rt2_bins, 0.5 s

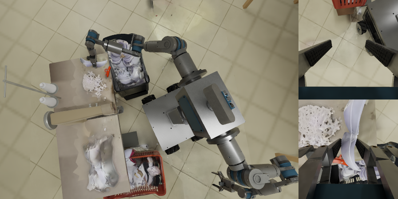R 504 -708 72, 19 -8 -98, -42 -91 0, 43. L 1 613 -104, 34 -16 -93, -43 -90 -1, 91. Base. Camera 307 -41 1394, -7 -14 -99, -90 43 0

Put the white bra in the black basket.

0 111 136 128 126 128 127 255 128 128 128 128 128 128 0 128 128 128
